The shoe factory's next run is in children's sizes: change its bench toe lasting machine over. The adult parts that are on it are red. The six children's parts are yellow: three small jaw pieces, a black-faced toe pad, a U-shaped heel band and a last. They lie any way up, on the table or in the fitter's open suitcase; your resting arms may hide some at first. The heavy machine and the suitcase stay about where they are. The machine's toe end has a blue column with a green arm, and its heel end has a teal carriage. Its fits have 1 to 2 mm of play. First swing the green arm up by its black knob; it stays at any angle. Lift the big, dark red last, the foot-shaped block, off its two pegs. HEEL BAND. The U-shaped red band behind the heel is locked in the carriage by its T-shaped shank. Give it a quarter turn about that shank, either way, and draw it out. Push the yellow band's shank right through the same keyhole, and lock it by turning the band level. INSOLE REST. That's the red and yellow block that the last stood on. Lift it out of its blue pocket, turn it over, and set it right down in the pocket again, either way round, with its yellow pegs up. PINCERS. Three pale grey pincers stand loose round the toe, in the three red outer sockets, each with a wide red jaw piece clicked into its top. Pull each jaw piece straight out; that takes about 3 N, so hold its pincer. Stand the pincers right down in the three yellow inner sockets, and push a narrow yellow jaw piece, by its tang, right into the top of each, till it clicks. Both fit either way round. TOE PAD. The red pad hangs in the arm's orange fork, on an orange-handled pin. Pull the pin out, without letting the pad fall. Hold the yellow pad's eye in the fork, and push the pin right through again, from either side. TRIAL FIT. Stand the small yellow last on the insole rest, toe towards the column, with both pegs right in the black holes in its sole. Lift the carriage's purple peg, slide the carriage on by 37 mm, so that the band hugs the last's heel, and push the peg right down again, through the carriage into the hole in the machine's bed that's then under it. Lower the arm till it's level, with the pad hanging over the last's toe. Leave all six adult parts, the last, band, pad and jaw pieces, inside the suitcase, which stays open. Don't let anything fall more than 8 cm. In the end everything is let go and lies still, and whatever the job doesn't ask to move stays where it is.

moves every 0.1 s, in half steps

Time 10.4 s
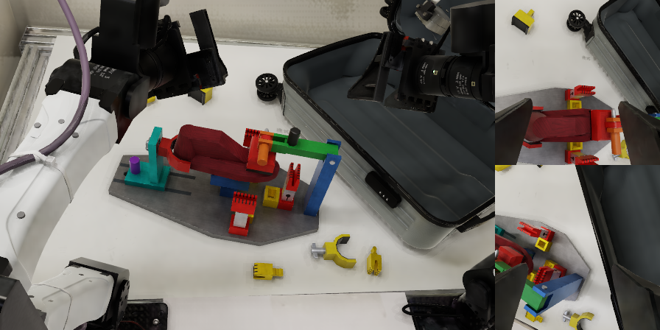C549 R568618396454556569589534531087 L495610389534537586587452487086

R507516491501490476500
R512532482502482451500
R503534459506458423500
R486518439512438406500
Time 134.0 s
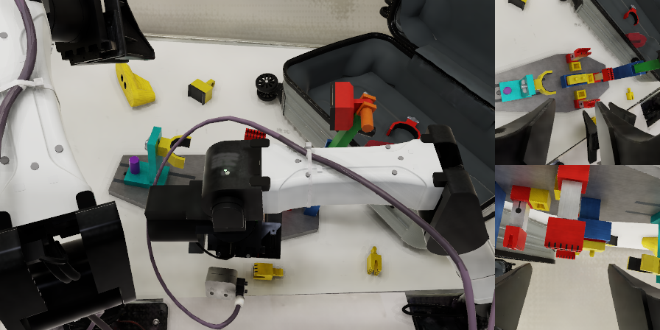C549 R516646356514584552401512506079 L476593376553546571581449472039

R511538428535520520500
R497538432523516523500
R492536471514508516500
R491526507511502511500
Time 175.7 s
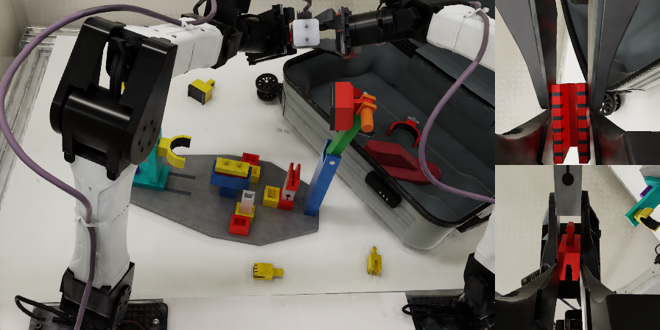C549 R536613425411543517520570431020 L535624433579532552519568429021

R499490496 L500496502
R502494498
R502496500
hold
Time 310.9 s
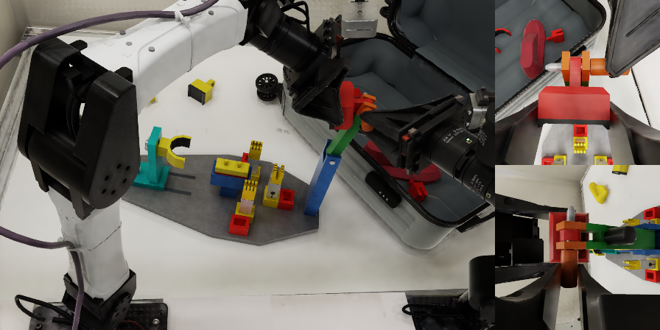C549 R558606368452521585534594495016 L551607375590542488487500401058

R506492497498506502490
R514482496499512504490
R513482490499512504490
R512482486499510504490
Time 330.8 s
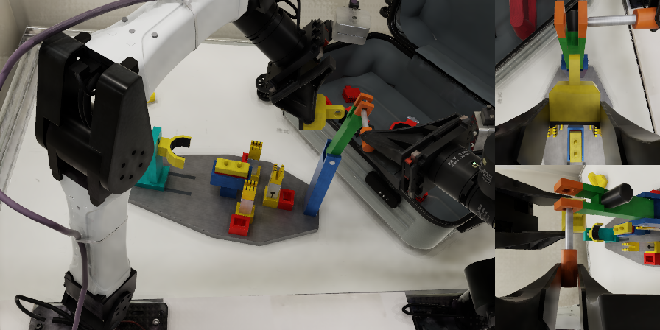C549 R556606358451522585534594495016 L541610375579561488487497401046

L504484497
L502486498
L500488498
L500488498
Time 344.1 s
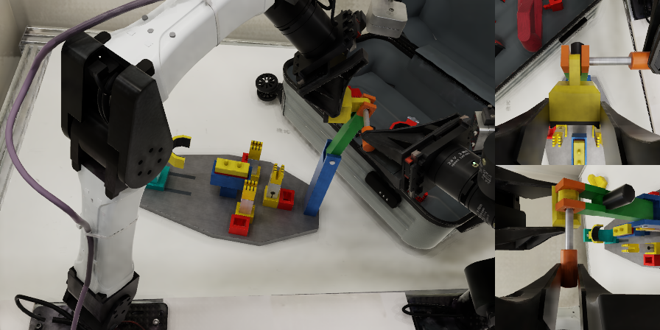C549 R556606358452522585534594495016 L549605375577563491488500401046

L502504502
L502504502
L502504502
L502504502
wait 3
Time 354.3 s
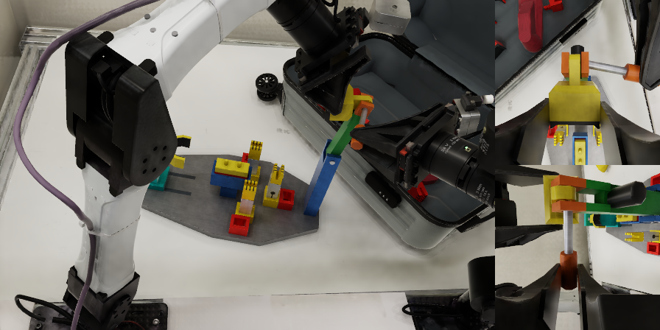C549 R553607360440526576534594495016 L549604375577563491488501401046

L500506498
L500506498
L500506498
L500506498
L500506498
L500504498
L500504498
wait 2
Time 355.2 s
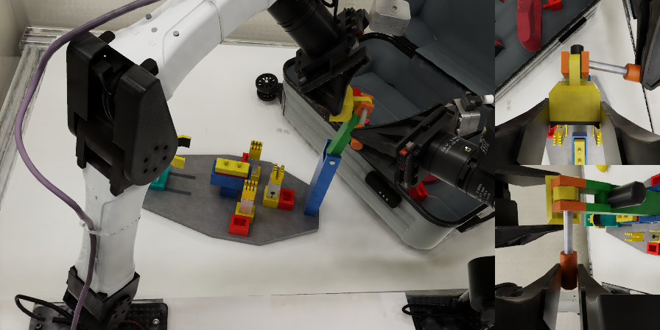C549 R553607360440526576534594495016 L549604375577564490488500401046

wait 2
L492500497501502496490
L485498492503506492490
L481500492503506492490
L479494493505504491490
L494484497507500493490
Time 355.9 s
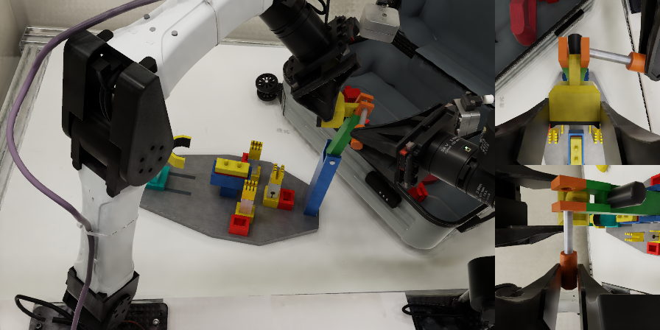C549 R553607360440526576534594495016 L547608375576564489488497401046

L506482503508498497490
L516482502506498497490
L521480503508498497490
L516484502506500497490
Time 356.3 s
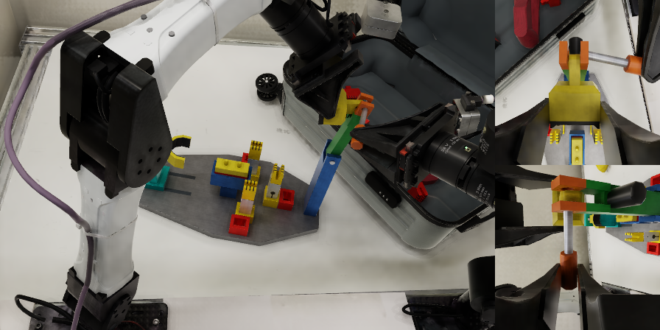C549 R553607360440526576534594495016 L548606375577564490488498401046

L510492503
L508494503
L506494501
L506494501
L506494501
L506494503
L504494503
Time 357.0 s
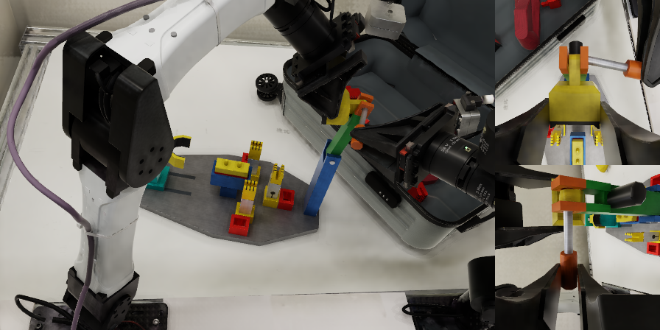C549 R553607360440526576534594495016 L549606374577563490488499401046

L503494504
L501494504
L501496504
L500496502
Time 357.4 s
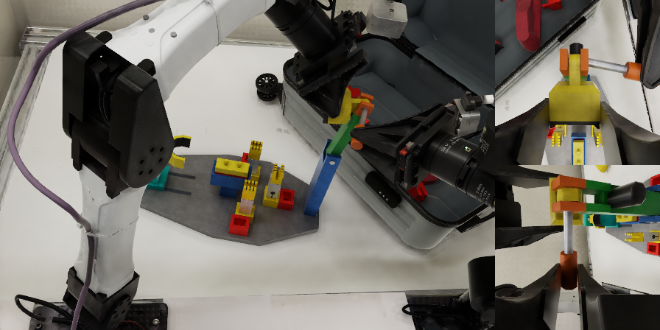C549 R553607360440526576534594495016 L549605375577563490488500401046

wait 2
R496496501500494500490
R492492501502490500490
R491504505502490498490
R489514508499490496490
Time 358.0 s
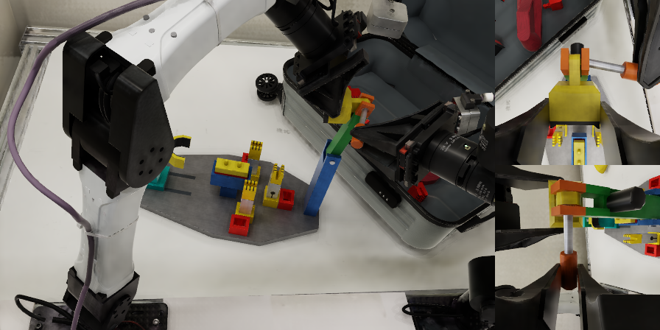C549 R553607361440526576535593496016 L549605375577563491488500401046

R487512510499490496490
R488510514500492498490
R487512512499490496490 L496502501
R487512510497490496490 L494504501
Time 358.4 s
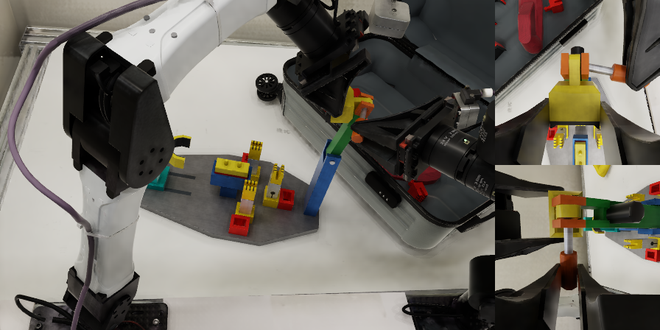C549 R553607363440525576535594496016 L550605375577563491488501401046

R487512512497490496490 L496504499
R488512518499492496490 L496504499
R489512522499494496490 L496502499
R491512527 L498504498
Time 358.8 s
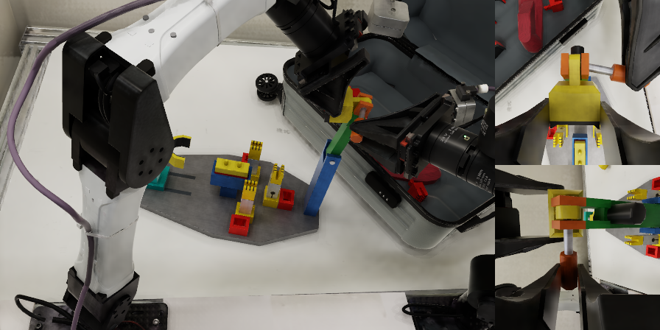C549 R553607363436526572535594497016 L549605375577563491488501401046

R494512533
R497510539
R500512544501508496490
R505512552503512496490
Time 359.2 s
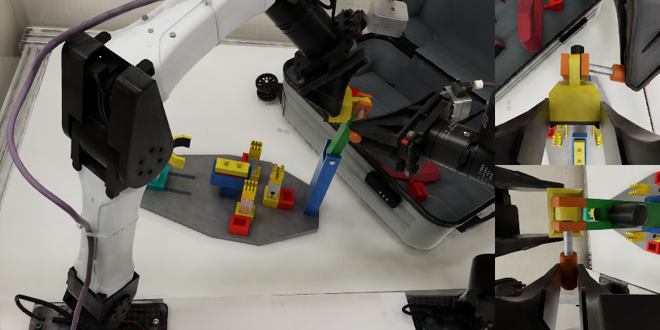C549 R552607363432527568535594497016 L549605375577563491488500401046

R507512556503518496490
R510512559505522495490
R512510561505526495490
R515510565507528495490
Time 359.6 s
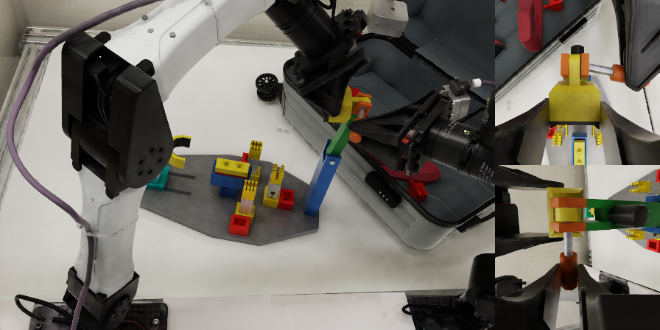C549 R552607363431527567534594498016 L549605375577563491488500401046

R514510563507528495490
R514510563507528495490
R514502559506528497490
R515496554506526499490
R513496553506526499490
R513496551504524499490
R513498551504524499490
R513496551506524499490
R513496551506524499490
R513496551504524499490
R513496551504524499490
R513496551506524499490
R513496551506524499490
R513498551504524499490
R513498551504524499490
R513496551506524499490
R513496551506524499490
R513498551504524499490
R513496551504524499490
R500500500500500500490
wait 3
R501500504
R506500501500506500490
R510502499498510500490
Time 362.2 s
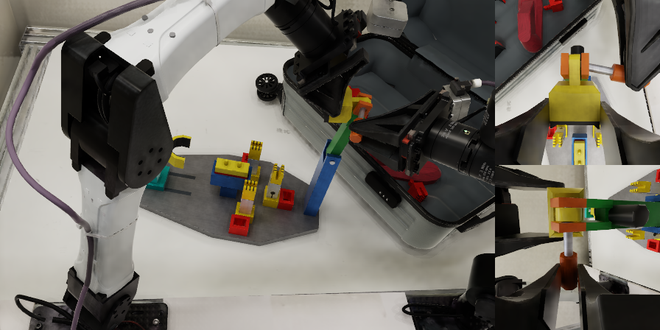C549 R552607363431527567534594497016 L549605375577563491488500401046

R509502493498510500490
R509504491498508500490
R504506483
R501506478496498499490
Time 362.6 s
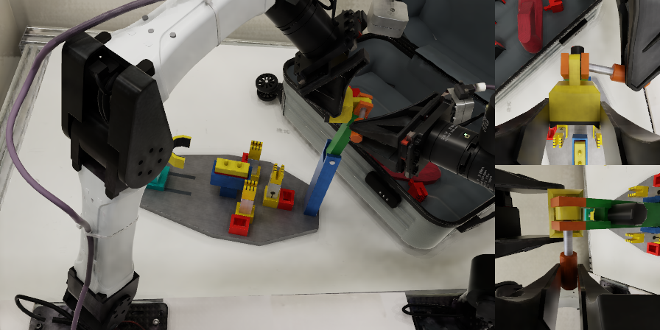C549 R553607363435527571534594496016 L550605375578562491488501401046

R495508478498494498490
R491508479497488496490
R489508479498486498490
R489506479496486499490
R489506479496486499490
R489506477496486499490
R489506477496486499490
R489504477496486499490
R489506479496486499490
R489506479496486499490
R491504481498488498490
R491506481498488498490
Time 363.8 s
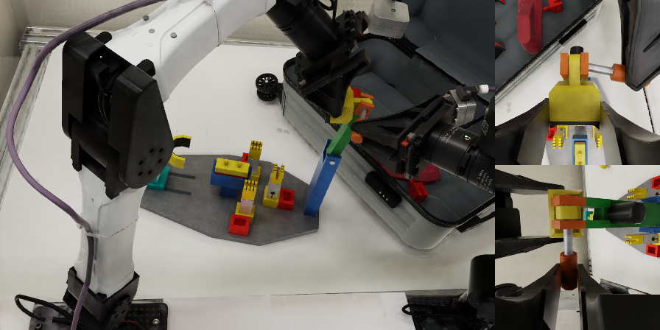C549 R553607363436526572534594496016 L550605374578562491488500401046

R492506483498490498490
R492506483498490498490
R492506485498490498490
R492504487498492498490
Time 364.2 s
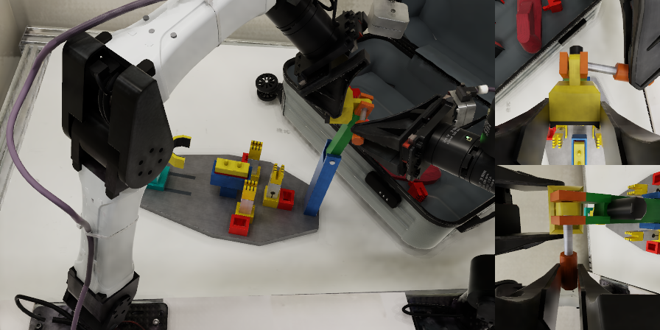C549 R553607362434527570534594496016 L550605374577563491488500401046

R495502491500494500490
R495500495
R499498506 L502494500
R500498514502508500490 L510486499501502494490
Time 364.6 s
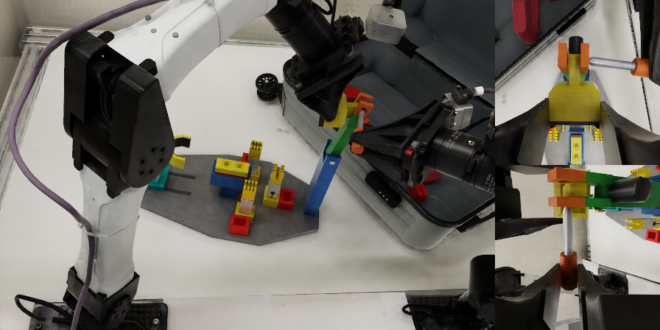C549 R552608358430528566535594498016 L548607374574566491490498401046

R502496518502510502490 L512482500503502492490
R502496518502510502490 L512482500503502492490
R502496518502508502490 L510482501503502492490
R502496516502508502490 L510482501503502492490
R502496514502508502490 L510482501503502492490
R502496512502506502490 L510484501503502492490
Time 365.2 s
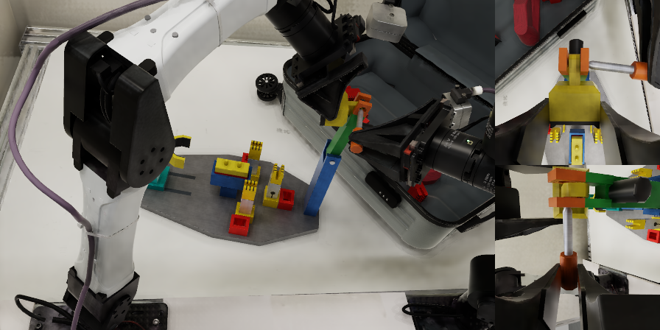C549 R552607359430528566535594498016 L548607374575565491489499401046

R504496512502506502490 L506488501501502494490
R506498511502506500490 L504492499
R505498509500506500490 L500496500
R505498507
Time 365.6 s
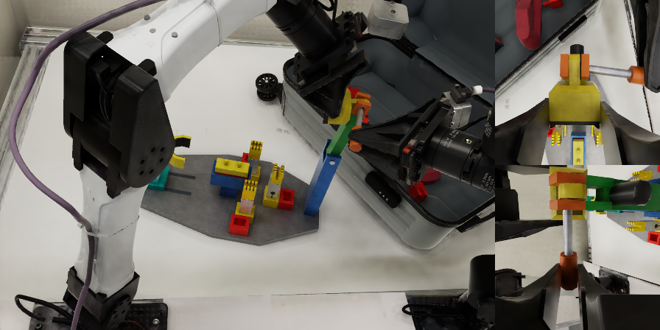C549 R552607359431527567535594498016 L549606375576564491489500401046

R505498505
R503498504
hold
hold
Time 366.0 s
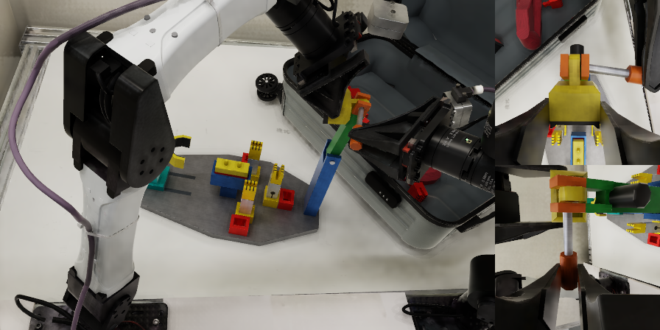C549 R552607360431527567535594498016 L549606375576564491489500401046

L493500495503502504490
L487502492503504506490
R501500496 L489500495501502506490
R501500496 L492500499501498504490
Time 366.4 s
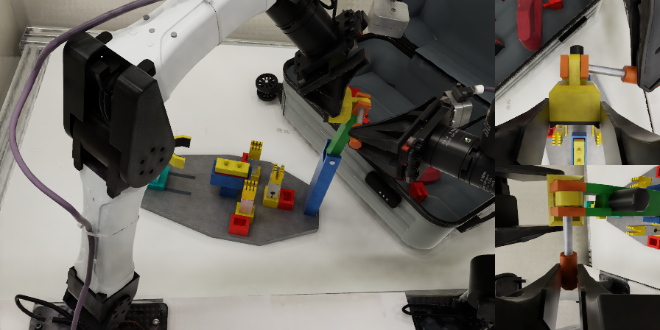C549 R552607360432527568535594497016 L549605375577563491488501401046

R501500496 L492502497
R501500496 L492510497499498506490
R501500496 L492510497499498506490
R501500496 L492510497499498506490
R501500496 L492510497499498506490
L492510499499498506490
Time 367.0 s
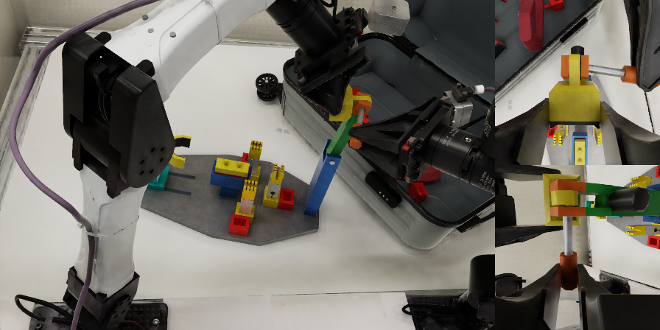C549 R552607360432527568535594497016 L549604375577563491488501401046

L492510499499498506490
L492510499499498506490
L492510499499498506490
L492508499
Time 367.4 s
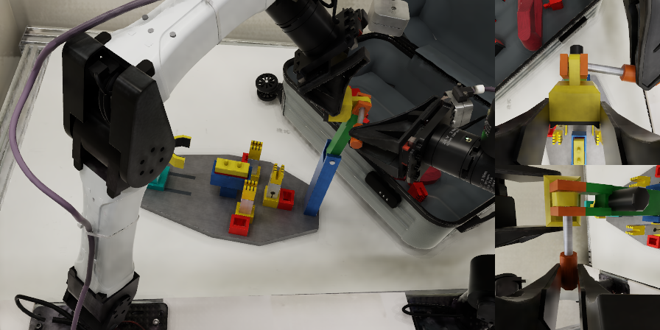C549 R552607360432527568535594497015 L549604374577564491488500401046

L492508501
L494506501
L496504501
hold
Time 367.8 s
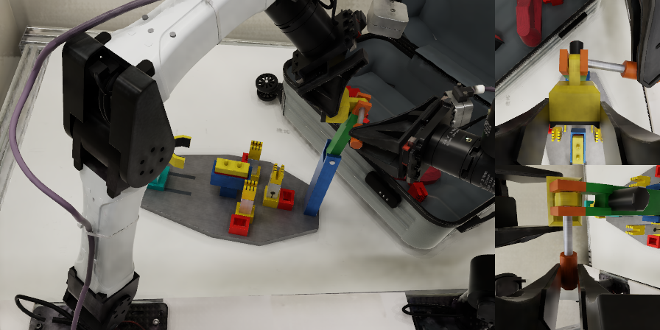C549 R552607360432527568535594497015 L548605374575565492489500401046

hold
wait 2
R494500501502496500490
R490498503504492499490
R491498509504492499490
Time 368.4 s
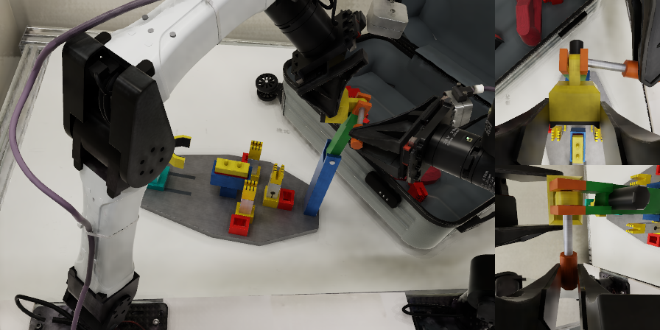C549 R552607360431528567535594497015 L548605374575565492489500401046

R492498515504492499490
R492498517504494499490
R493498521
R493498525506498499490
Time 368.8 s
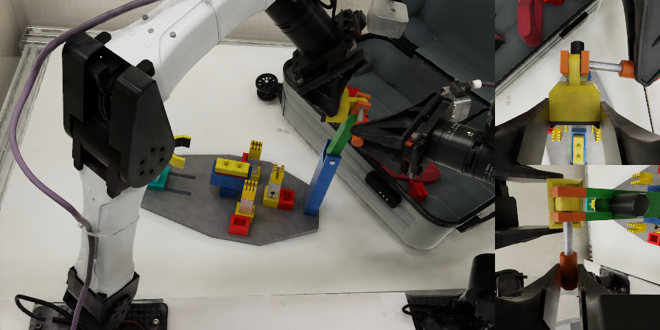C549 R552607361429528564534594497016 L548605375575565492489500401046

R491500527506500499490
R492500533508502499490
R493500539508504499490
R494492543510506501490
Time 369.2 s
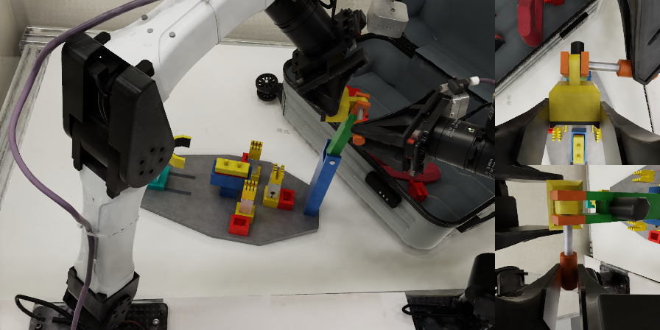C549 R553607363427528563534594497016 L548605375576565492489500401046

R494484549510508503490
R496486543510506501490
R498488549510510501490
R501488550512514500490
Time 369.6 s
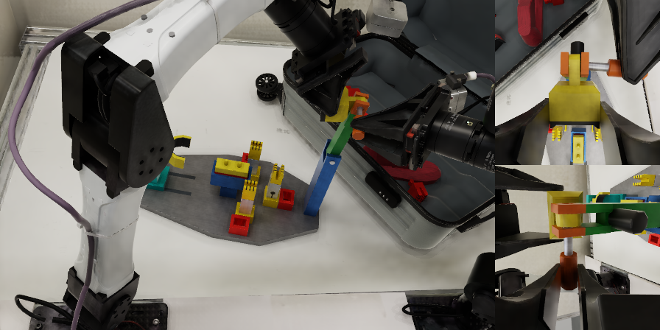C549 R553606364426528561534594497016 L548605375576565492490500401046

R503486554512520500490
R505488556514522500490
R506486560514524500490
R506486560514524500490
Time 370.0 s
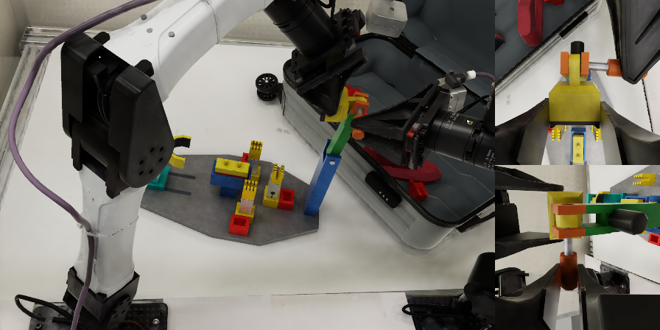C549 R553606364426528561534594497016 L548605375576565492490500401046

R506486558514524500490
R507494554512524498490
R508504547508522497490
R506504546508520497490
R505504542508520499490
R505504542508520499490
R506504544508520497490
R506504544508520497490
R506504544508520497490
R505504542508520499490
R505504542508520499490
R505504542508520497490
R505504542508520499490
R505504542508520499490
R505504542508520499490
R505504542508520497490
R505504542508520499490
R505504542508520499490
R500500500500500500490
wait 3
R504502499500506500490
R510502497498508500490
R509510491496508499490
R509518489496510497490
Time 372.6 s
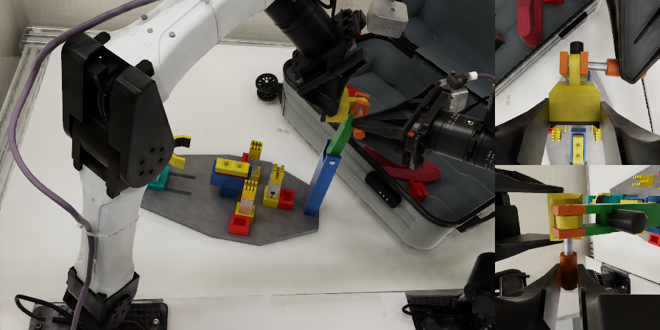C549 R553606364427529562533594496016 L548605374576565492489500401046

R506518485497506496490
R503518479
R501518474
R498518468496494497490
